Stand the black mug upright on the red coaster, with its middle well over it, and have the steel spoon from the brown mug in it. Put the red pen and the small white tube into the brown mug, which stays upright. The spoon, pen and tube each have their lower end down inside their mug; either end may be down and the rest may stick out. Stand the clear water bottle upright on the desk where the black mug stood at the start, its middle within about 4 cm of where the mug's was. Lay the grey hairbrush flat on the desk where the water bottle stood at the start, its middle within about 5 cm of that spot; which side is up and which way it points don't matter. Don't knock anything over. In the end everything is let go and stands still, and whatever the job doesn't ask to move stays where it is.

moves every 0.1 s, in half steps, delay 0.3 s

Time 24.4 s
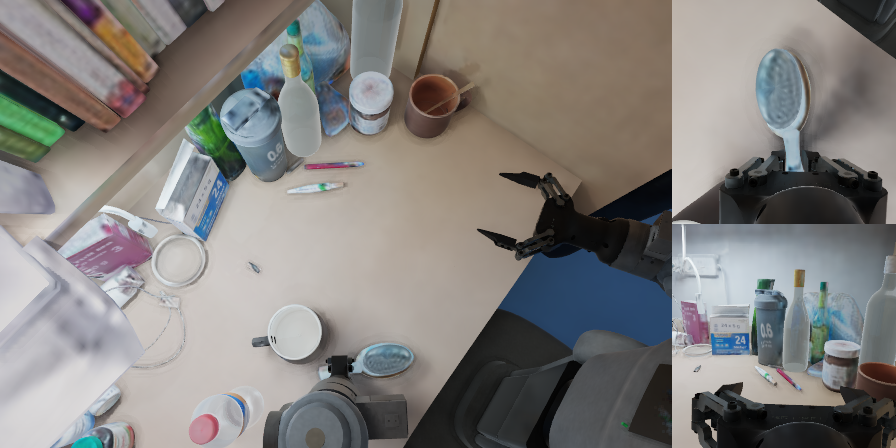C573 R554668310411522541542500591103e692619233 L500701243508598518504518402020e484606140

L499502498500500500517
L499502498500500500515
L499502498500498500505
hold
hold
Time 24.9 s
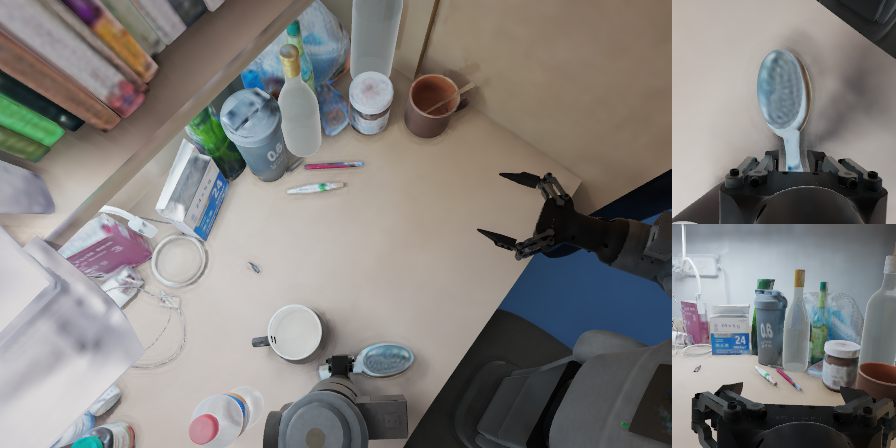C573 R554668310411522541542500591103e692619233 L500701243509598518504518402033e484606140

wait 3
L500482500
L500466500
L513454520503514494495
L526452536507526487495
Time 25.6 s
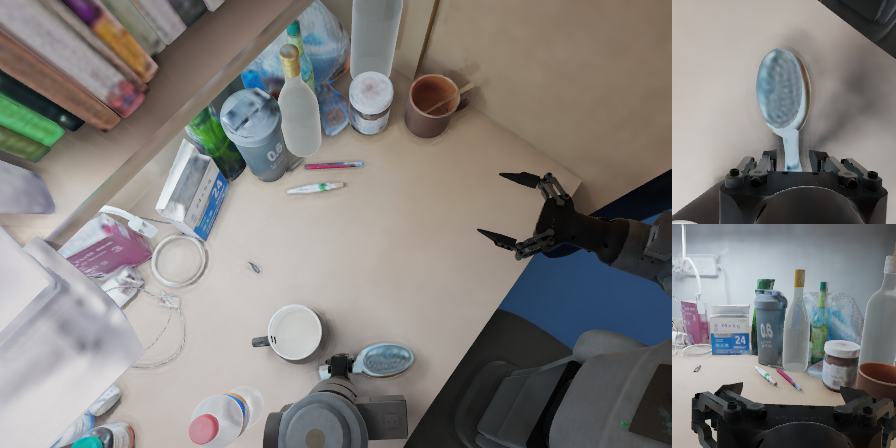C573 R554668310411522541542500591103e692619233 L500701242508598518505517402036e484606140

L536446564512536480500
L547438581513544473500
L551436597513542468500
L548436604512536467500
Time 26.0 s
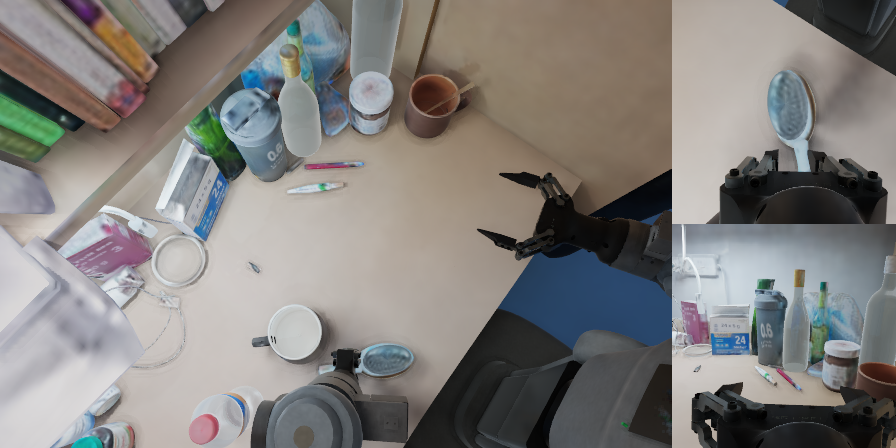C573 R554668310411522541542500591103e692619233 L505693246518597519493520402032e482605143

L547442606508524464500
L545444612505516461500
L545452614499502460500
L540458619495488460500e498506612
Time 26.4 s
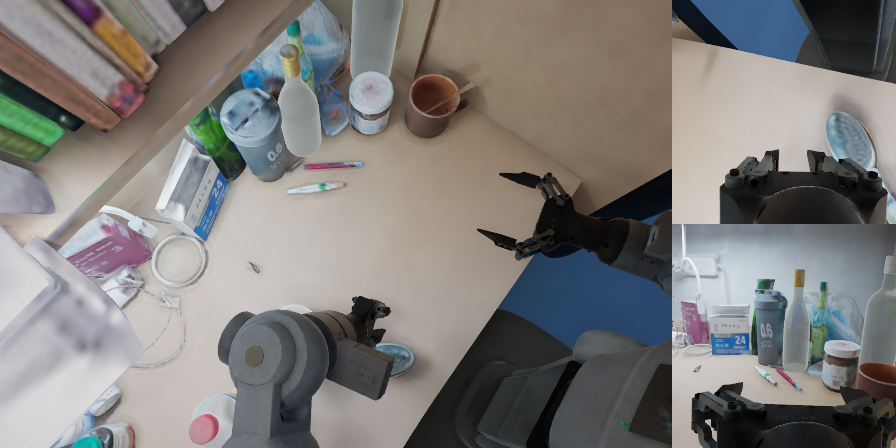C573 R554668310411522541542500591103e692619233 L518680264546587517472533410032e477608161

L538468620487470457500e506506596
L534476620478460458500
L534488620476450458500
L536492624478444462500
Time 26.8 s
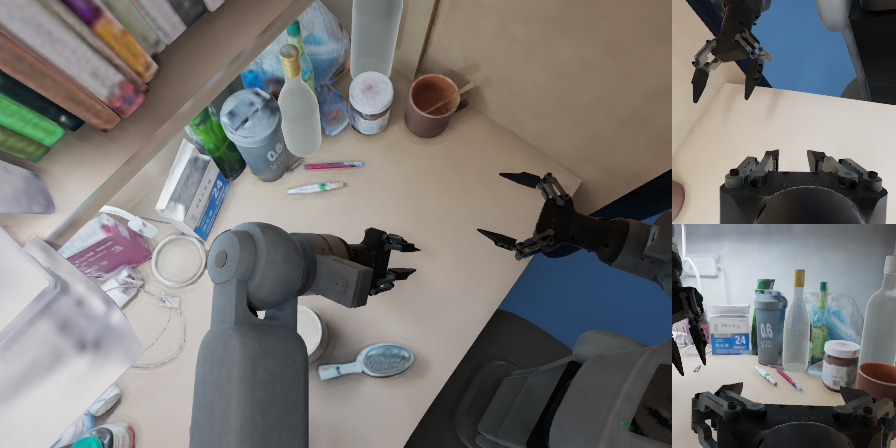C573 R554668310411522541542500591103e692619233 L528670284568572516480539410032e476611181

L539498622489446470500
L548498624499450476500
L555506618509454486500
L560508618516458496500e549576519
